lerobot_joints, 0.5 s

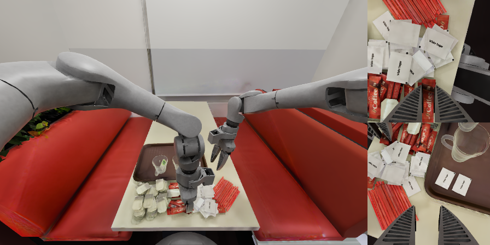R joints 28 -39 -122 -81 30 -11 61, 397 -147 87, -7 20 -98, 94 34 0, 50. L joints -29 15 120 -107 -116 58 22, 203 6 37, 0 0 -100, -97 -23 0, 23. Base. Camera -115 25 637, 87 0 -50, 0 -100 1
{"right_j1.pos": 28.2, "right_j2.pos": -38.6, "right_j3.pos": -121.9, "right_j4.pos": -81.4, "right_j5.pos": 30.4, "right_j6.pos": -11.1, "right_j7.pos": 60.9, "right_grip.pos": 42, "left_j1.pos": -29.0, "left_j2.pos": 14.5, "left_j3.pos": 120.1, "left_j4.pos": -106.6, "left_j5.pos": -115.9, "left_j6.pos": 58.4, "left_j7.pos": 21.7, "left_grip.pos": 19, "forward.pos": 0.0, "left.pos": 0.0, "turn_left.pos": 0.0}

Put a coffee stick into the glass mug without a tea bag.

{"right_j1.pos": 28.2, "right_j2.pos": -38.6, "right_j3.pos": -121.9, "right_j4.pos": -81.4, "right_j5.pos": 30.4, "right_j6.pos": -11.1, "right_j7.pos": 60.9, "right_grip.pos": 43, "left_j1.pos": -31.3, "left_j2.pos": 15.1, "left_j3.pos": 119.4, "left_j4.pos": -108.0, "left_j5.pos": -118.2, "left_j6.pos": 59.2, "left_j7.pos": 21.9, "left_grip.pos": 17, "forward.pos": 0.0, "left.pos": 0.0, "turn_left.pos": 0.0}
